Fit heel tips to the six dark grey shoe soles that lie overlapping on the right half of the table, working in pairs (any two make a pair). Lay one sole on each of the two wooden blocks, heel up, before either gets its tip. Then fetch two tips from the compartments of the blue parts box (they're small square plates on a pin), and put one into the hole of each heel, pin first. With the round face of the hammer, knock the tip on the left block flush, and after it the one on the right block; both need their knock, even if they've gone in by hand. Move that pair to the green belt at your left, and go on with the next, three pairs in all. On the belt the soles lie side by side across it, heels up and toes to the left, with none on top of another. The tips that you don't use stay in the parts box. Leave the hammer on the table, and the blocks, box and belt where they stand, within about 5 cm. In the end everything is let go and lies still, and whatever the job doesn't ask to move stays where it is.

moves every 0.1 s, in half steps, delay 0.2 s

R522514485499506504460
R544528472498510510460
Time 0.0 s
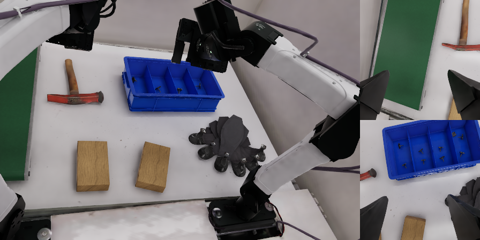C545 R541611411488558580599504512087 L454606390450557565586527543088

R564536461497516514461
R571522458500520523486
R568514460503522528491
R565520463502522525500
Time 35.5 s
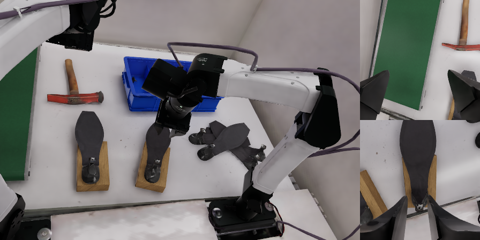C545 R536646379504588547600500492029 L454606390450557565586527543088

R489486590506476508500
R487488592504476507500
R483490591504476507500
R480490594504476507500
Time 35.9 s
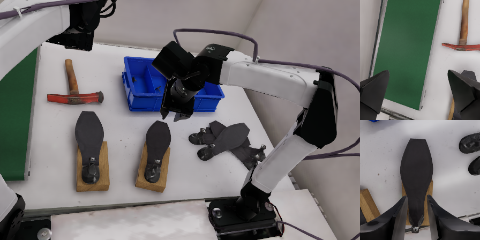C545 R539646393501587549600501497029 L454606390450557565586527543088

R475490599506476510500
R472488600508476510500
R472486602507476512500
R472484602507476512500
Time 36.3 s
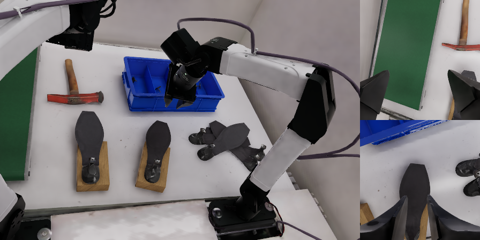C545 R540646407498587549600501502029 L454606390450557565586527543088

R474484603507476512500
R473484605509476513500
R473484605509476513500
R473484605509478513500
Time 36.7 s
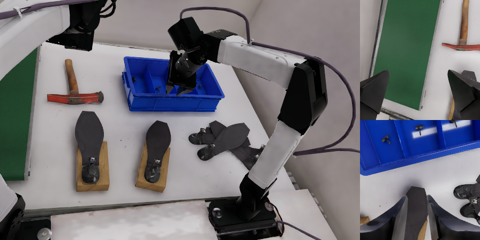C545 R540646422494586550600503507029 L454606390450557565586527543088

R475492605510478511500
R476502603508476510500
R477508597508476510500
R476532577500480506500
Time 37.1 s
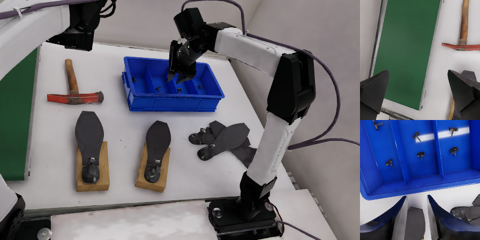C545 R540648438489586550599505514029 L454606390450557565586527543088

R477550556493484502500
R476560539490486499500
R478544528494488500500
R481536516494490500500
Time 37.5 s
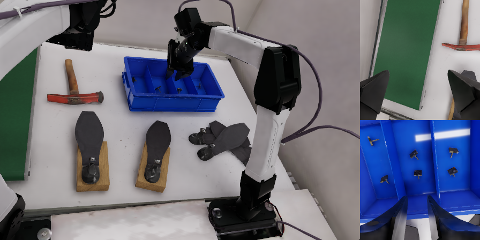C545 R539656445488588546598504517029 L454606390450557565586527543088

R486526515496492501500
R486524515498494501500
R486528513496494501500
R489524510495494503500
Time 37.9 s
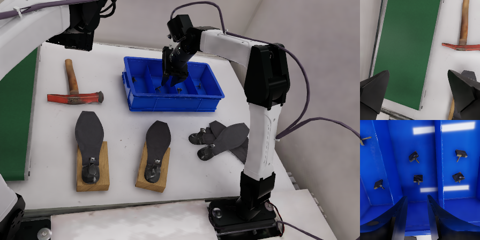C545 R539664446491591541598502519029 L454606390450557565586527543088

R489518512497494503500
R487512511499494504500
R488512514499496504500
R486512513499496504500
